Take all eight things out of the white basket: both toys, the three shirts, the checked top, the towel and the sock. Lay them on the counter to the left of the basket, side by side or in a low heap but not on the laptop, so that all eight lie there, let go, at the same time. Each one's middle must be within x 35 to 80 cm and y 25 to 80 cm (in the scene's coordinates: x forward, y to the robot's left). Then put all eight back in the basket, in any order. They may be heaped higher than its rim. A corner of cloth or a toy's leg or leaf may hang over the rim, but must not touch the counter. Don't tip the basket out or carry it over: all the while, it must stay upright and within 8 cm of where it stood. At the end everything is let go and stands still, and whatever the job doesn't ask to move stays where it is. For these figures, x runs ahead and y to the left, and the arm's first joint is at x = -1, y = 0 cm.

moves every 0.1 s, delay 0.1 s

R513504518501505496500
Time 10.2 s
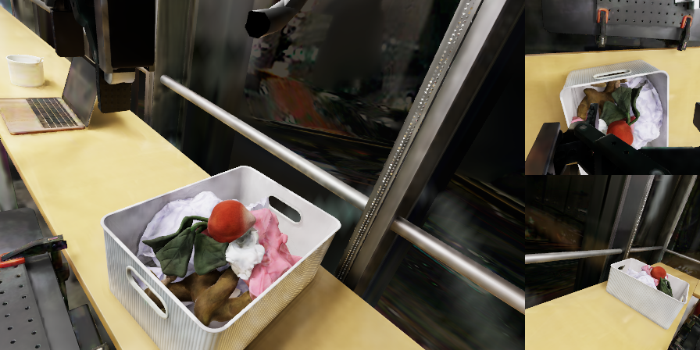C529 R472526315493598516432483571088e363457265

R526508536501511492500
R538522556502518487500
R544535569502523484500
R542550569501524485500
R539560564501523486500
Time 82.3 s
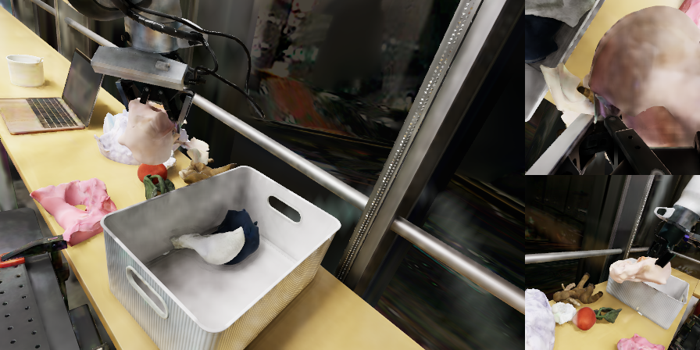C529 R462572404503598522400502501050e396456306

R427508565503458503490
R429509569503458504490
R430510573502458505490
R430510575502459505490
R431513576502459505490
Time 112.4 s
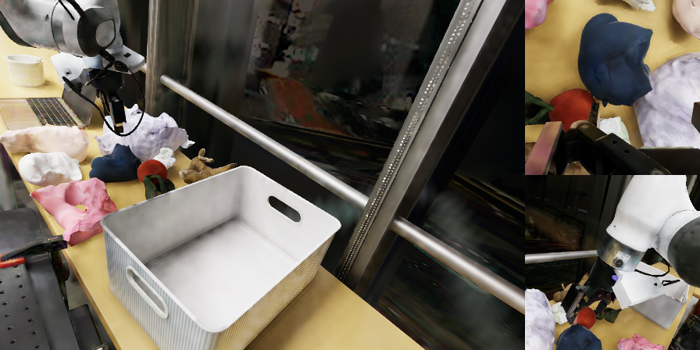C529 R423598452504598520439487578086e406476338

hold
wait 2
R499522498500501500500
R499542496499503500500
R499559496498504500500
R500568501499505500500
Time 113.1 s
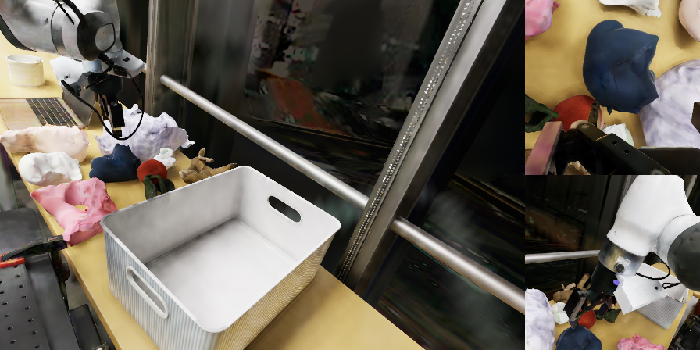C529 R422600450503598518439488579086e406477338

R500562507501504499500
R501553512503502498500
R503535515504502497500
R504521516504502496500
R505511516503502496500
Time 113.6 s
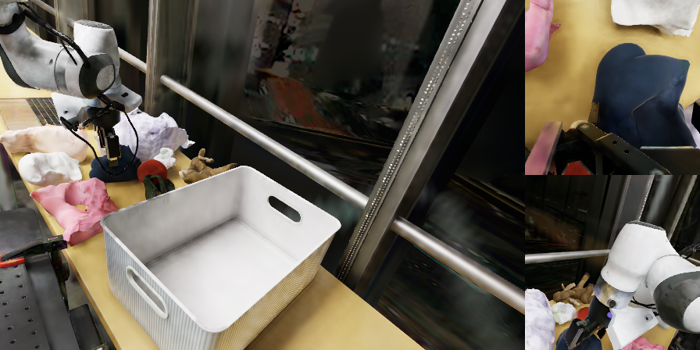C529 R421621446501599515442488581086e408485345

R504506516503501496500
R504506515503501497500
R504507513503501497500
R504507512502501497460
R503506511502501498460
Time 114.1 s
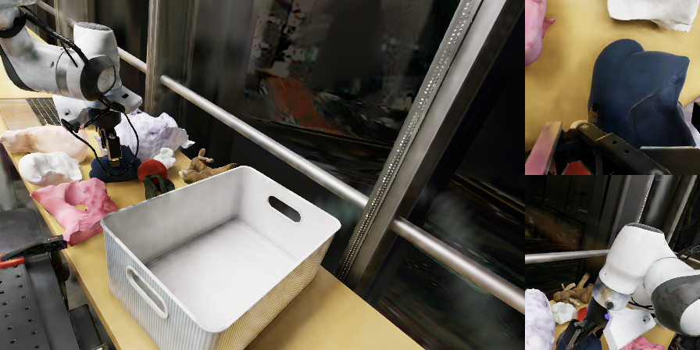C529 R422622448503599516442488581084e408486346

R501505508502501498460
R501503505501501499460
R502502502501500499460
R501502501500500500460
R501502501500500500460
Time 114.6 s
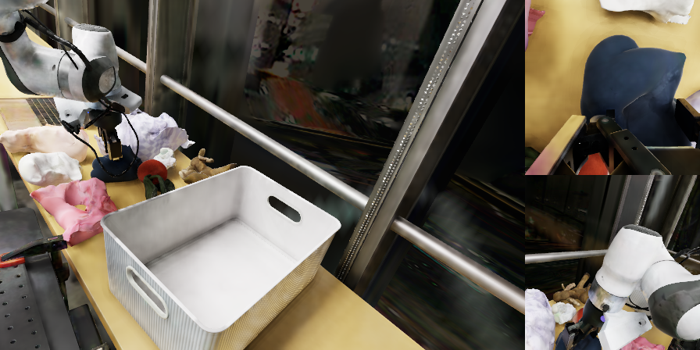C529 R422622450504598517442488581060e407488348

R501502500500500500460
R501502500
R500502500
R500502499
R500502499
R500502499
R500502499
R500502499
R500482499
R501462499
R503435497
R505409494
R513393484
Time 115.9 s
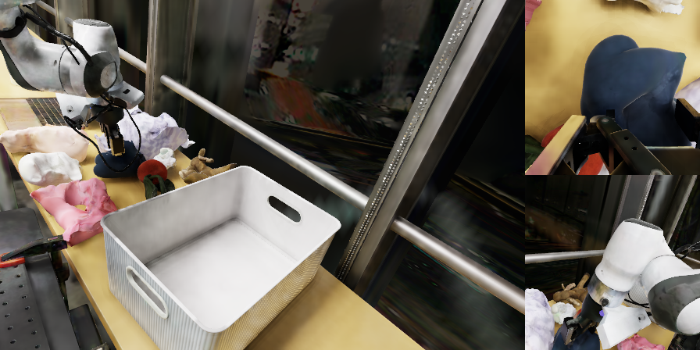C529 R424617452506598519443487581060e407485346

R520387474498498502490
R535399458498496502490
R546414446498495502490
R554432437498494502490
R556444434498493502490
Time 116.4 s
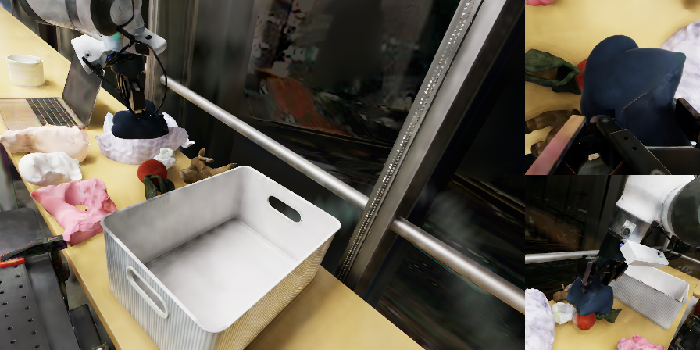C529 R439583448507598520443487581060e406471331

R556451434498492502490
R554455436498492502490
R554459438499492502490
R555463439499492503490
R557470440499492503490
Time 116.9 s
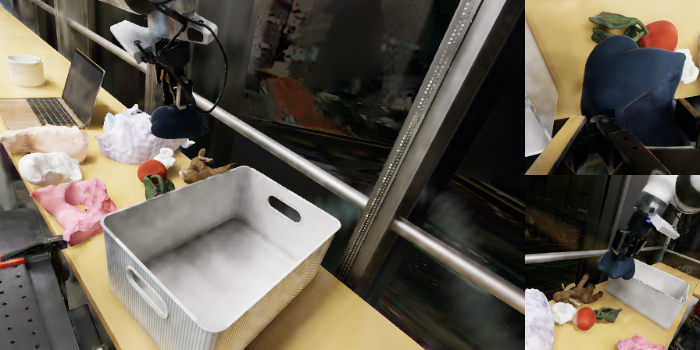C529 R469569428506598520439488578060e408465319

R559476441500492503490
R560485445501491503490
R560492449501491503490
R558506454501492503490
R556519460501492504490
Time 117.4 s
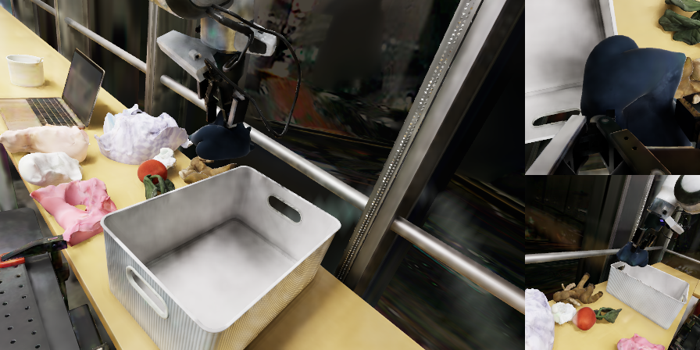C529 R497567405506598519434490575060e414465313

R545540471502494504490
R536555480502495504490
R520570493503496503490
R509578503504496502490
R500575509504497502490
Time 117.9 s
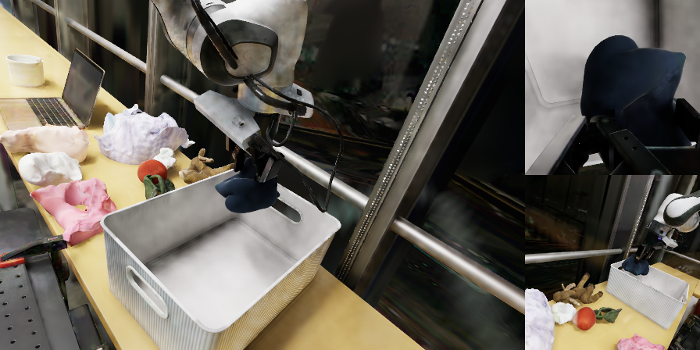C529 R514588392503598517432490573060e427473314

R496569511504497501490
R497548510504498501490
R498530510504498500490
R500513509503498500490
R501504509503498500490
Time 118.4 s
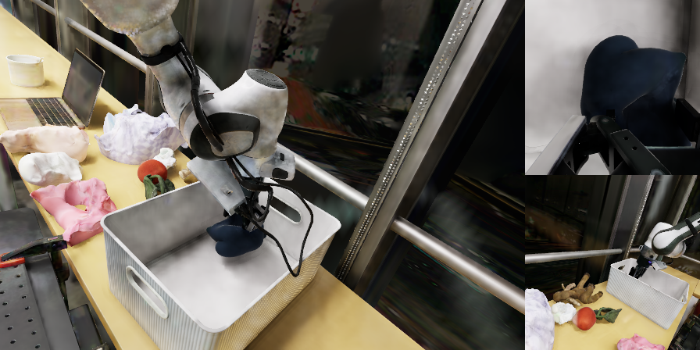C529 R513616392502598518432488572060e437485320

R501502508503498500490
R501504508503498500490
R501503507503498500490
R501502507503498500490
R500497507503498500490
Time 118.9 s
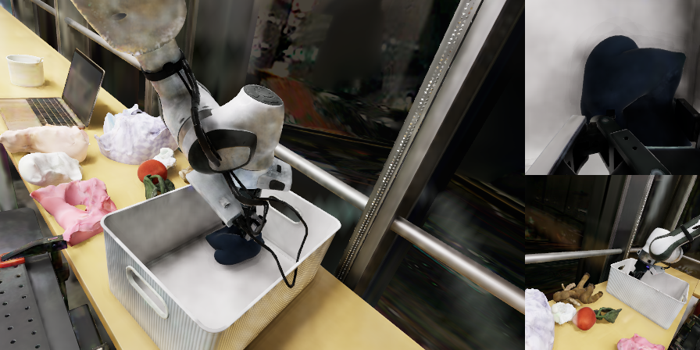C529 R513622393502598518432488572060e439489321

R499497506502498500490
R499497506502498501524
R499496505502498501524
R498496505502498501524
R498495505502498501517
